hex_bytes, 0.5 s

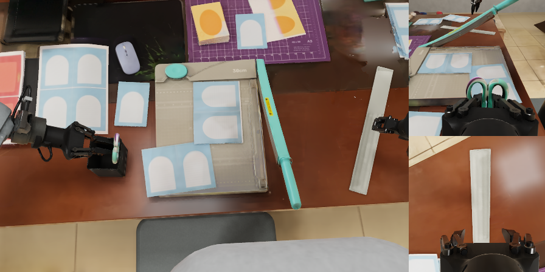R 486 959 322, 9 96 25, -94 0 33, 71. L -232 933 270, 84 53 -4, -3 -2 -100, 19. Camera 1088, 0 95 31, 100 0 0

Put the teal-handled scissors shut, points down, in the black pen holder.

8008008008008008003627F580380F800800800FFF
